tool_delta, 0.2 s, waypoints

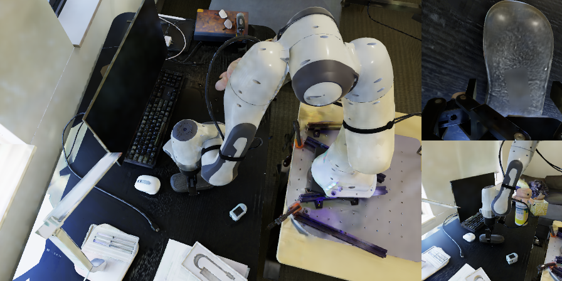R -82 1125 388, 0 100 -8, 11 -8 -99, 87. Camera 1161, -1 90 44, 100 1 0

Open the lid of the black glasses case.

R498500503501501500501
